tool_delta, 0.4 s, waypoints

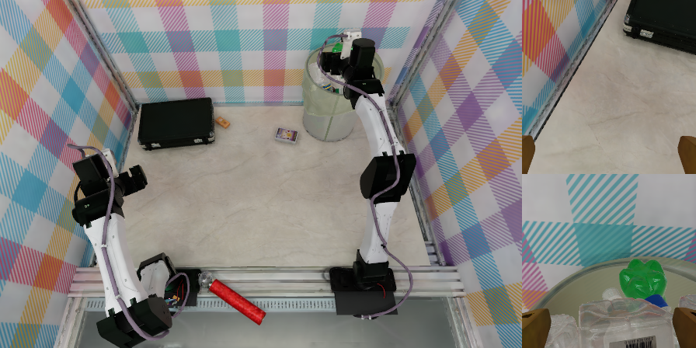R 243 619 800, -10 26 96, 99 -1 10, 79. L -417 717 393, -30 70 64, 91 0 42, 92. Camera 970, -1 87 50, 100 2 0

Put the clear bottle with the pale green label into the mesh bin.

R509506494497502502501 L500500500498500501501
